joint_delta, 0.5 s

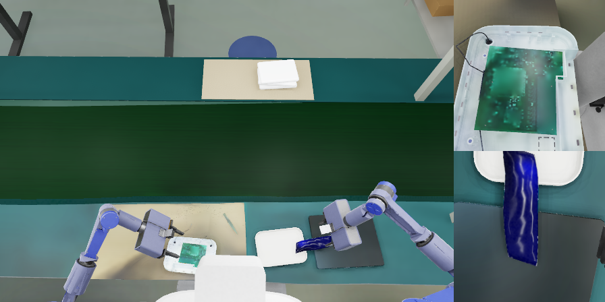R joints -48 33 51 -121 76 91 -52, 336 -336 152, -4 27 -96, 98 19 1, 72. L joints 62 78 -68 -102 -69 98 47, 296 195 125, -23 -75 -62, -96 7 27, 82. Camera 44 -2 1351, 46 2 -89, 2 -100 -1

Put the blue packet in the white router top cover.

R414527455566405405446500
